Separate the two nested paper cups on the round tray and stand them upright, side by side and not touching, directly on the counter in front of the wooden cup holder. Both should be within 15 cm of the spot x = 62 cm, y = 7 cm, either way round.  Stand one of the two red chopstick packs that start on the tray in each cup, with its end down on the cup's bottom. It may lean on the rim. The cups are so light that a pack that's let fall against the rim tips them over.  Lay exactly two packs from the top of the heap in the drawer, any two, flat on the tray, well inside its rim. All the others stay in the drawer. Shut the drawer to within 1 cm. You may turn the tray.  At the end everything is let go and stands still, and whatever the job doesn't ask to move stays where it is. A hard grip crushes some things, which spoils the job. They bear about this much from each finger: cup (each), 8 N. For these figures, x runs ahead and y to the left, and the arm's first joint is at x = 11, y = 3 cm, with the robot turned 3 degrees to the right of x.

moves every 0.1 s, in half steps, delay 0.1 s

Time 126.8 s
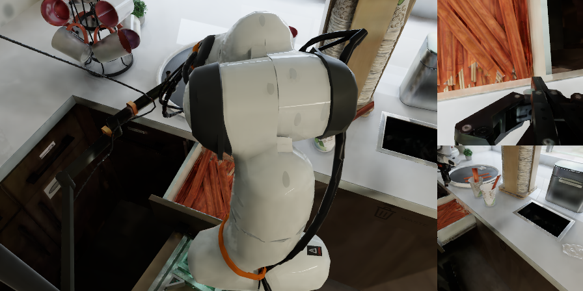C551 R494705424471595493416478550000e517578328

R465508452503500486500
R463508448503500486500
R461508448503502486500
R455510439503500486500
R462508455505500487500
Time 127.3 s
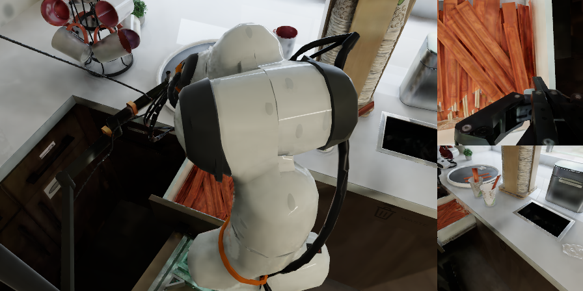C551 R486708411475597491414483549000e515576321

R461508452505500487500
R460508449505502487500
R455510441505500487500
R461506457506500490500
R458504453506500490500
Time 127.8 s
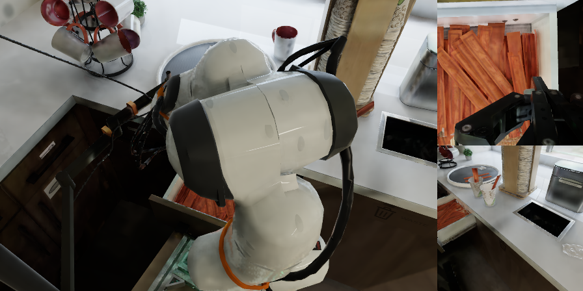C551 R479712398481598490413488547000e513575314

R458506449504502489500
R451508439504502489500
R458504455506502491500
R455504452506502491500
R452504447505502493500
